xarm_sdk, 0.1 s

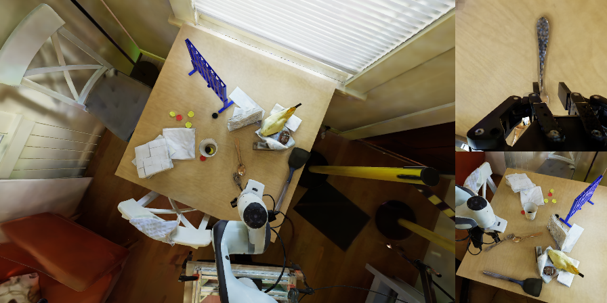R 473 36 88, 0 0 -100, -47 88 0, 32. Camera 618 122 962, 6 1 -100, 7 -100 0
arm.set_servo_cartesian([472.8, 35.5, 88.3, 179.9, 0.1, -152.0])
arm.set_gripper_position(309)

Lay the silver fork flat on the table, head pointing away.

arm.set_servo_cartesian([474.1, 34.8, 75.9, 179.9, -0.1, -152.1])
arm.set_gripper_position(312)
